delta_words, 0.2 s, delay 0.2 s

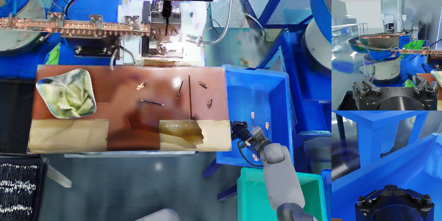R 326 1161 460, -46 57 68, 76 -15 63, 0. L -486 707 225, -6 26 96, 100 1 6, 88. Camera 866, 6 92 39, 100 -7 0

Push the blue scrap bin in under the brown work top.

R left 41 up 11 near 2 tipleft 1
